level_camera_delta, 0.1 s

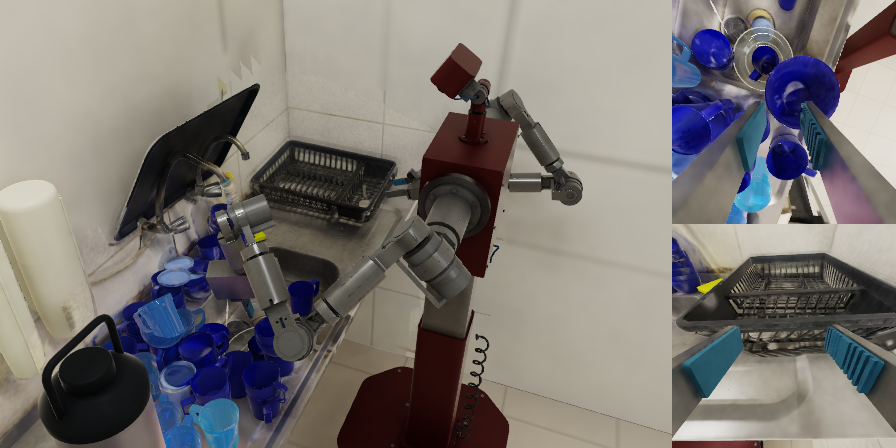R 194 988 1658, -86 37 34, 37 0 93, 74. L -173 888 952, 12 96 24, 99 -11 -6, 31. Camera 1207, 0 56 83, 100 0 0

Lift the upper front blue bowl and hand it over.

R500500500500500500500 L515501492503535502499
